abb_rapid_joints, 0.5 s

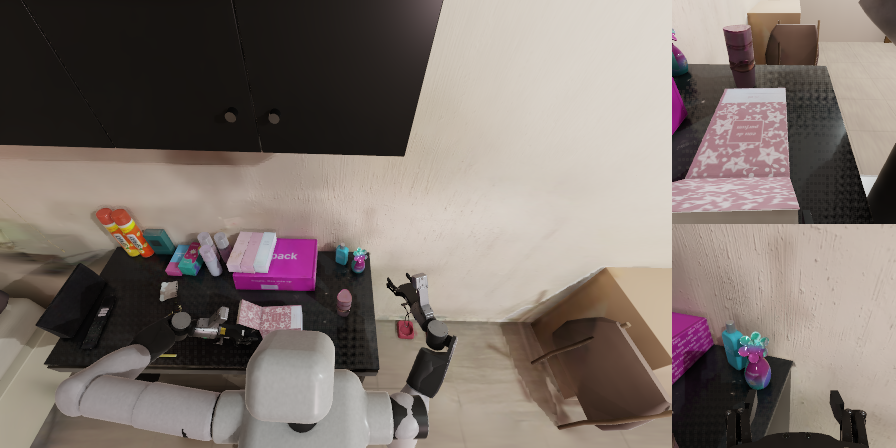R joints -5 9 33 -125 -2 46 51, 465 -313 212, 92 28 -28, 29 -96 -1, 70. L joints 89 98 -46 -94 -54 -29 -53, 306 233 51, 8 -87 -49, -100 -9 0, 27. Camera -107 -45 1167, 66 -2 -75, 0 -100 3
T_ROB_R: MoveAbsJ [-4.7,9.5,33.1,-125.3,-1.8,46.3,50.6], vmax, fine, tool0;
T_ROB_R: g_MoveTo 70.4;
T_ROB_L: MoveAbsJ [89.2,98.1,-46.1,-94.0,-54.4,-29.0,-52.7], vmax, fine, tool0;
T_ROB_L: g_MoveTo 27.2;

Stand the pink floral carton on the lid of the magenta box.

T_ROB_L: MoveAbsJ [89.4,99.4,-45.2,-94.7,-54.2,-28.9,-50.5], vmax, fine, tool0;
T_ROB_L: g_MoveTo 26.2;
